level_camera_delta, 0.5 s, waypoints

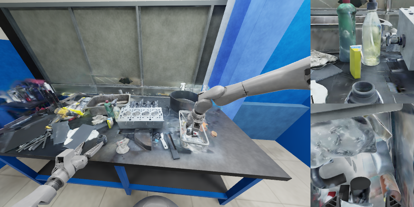R 297 526 508, 11 94 32, -94 0 34, 52. L -425 551 383, -1 26 97, 100 0 1, 114. Base. Camera 665, 1 50 86, 100 -2 0

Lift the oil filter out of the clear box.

R512549515500500499501 L500500500500500500501 B500500500
